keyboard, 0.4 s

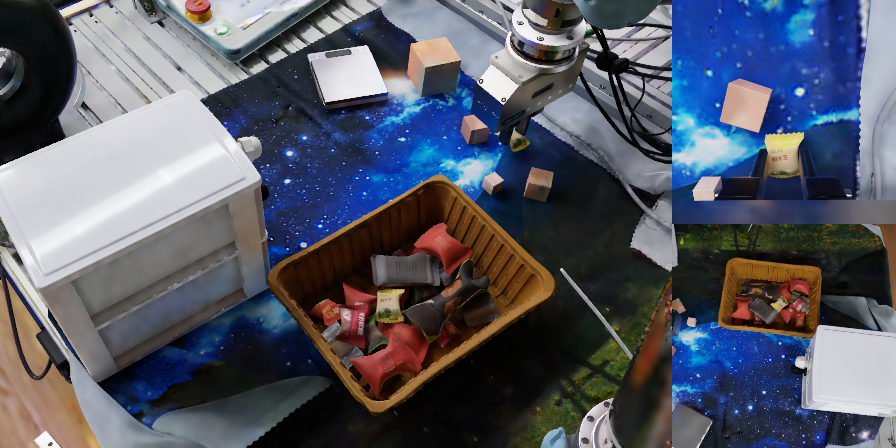R 261 695 702, 0 100 1, 83 -1 56, 25. Camera 724, 1 79 61, 100 -1 0

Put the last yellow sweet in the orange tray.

> a30 r62 s47 x5
